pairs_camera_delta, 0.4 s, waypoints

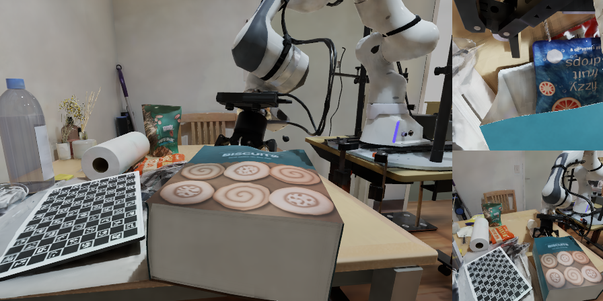R 22 67 551, -27 90 -35, 90 11 -41, 89. Camera 230, -1 -98 -21

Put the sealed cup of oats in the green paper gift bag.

position x=+25 y=-100 z=+150 rotation rx=-6.1 ry=-7.3 rz=-0.8
